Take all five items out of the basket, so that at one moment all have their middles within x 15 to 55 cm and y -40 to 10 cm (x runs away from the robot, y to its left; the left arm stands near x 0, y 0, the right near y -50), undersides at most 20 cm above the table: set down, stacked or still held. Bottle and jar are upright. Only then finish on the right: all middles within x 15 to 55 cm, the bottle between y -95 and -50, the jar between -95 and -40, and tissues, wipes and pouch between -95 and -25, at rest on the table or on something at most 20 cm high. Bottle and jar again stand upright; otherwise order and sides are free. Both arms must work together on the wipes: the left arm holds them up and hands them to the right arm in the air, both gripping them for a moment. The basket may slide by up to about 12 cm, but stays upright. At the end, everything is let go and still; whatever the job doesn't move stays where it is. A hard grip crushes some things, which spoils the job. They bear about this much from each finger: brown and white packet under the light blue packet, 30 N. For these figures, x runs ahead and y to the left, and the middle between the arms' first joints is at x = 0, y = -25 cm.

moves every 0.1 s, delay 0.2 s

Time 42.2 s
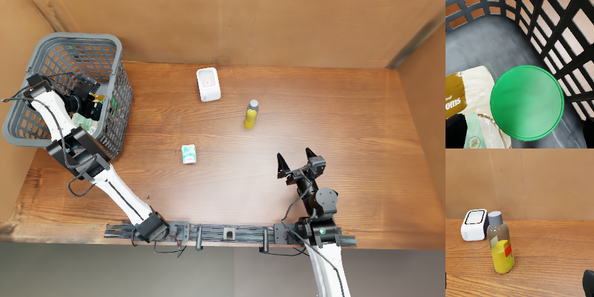C569 R558685322476505597597511523099 L384702375536578552584498446086

L500495500
L499496500
L499496500
L499496500
L498496500
L498496501
L498497501
L499499500
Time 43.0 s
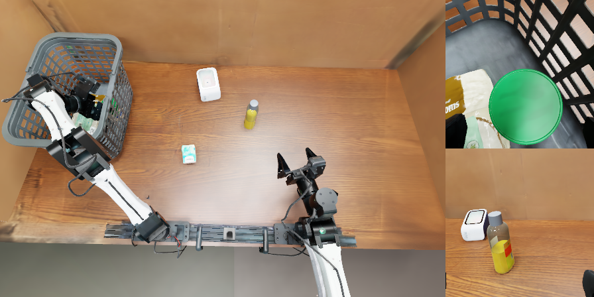C569 R558685322476505597597511523099 L384701376537577552584497445086

hold
hold
L504511502
L507519505
L508520503
L509517503
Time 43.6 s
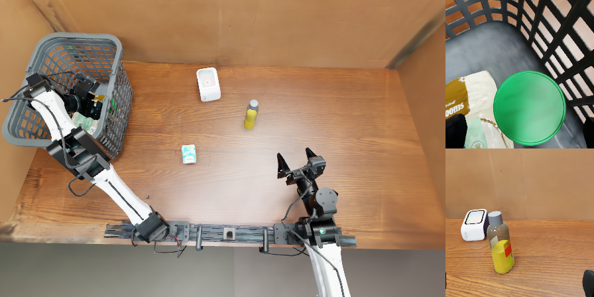C569 R558685322476505597597511523099 L384702377536577553584499445086

L506515504
L506516503
L506515502
L505514501498498499500
L504513501498498499500
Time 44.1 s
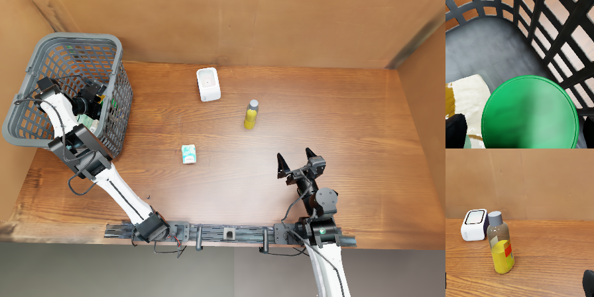C569 R558685322476505597597511523099 L386708378536576553583500444086

L504514500497498499500
L504514500497498499500
L504516500497498499500
L504515500497498499500
L503513498497498499500
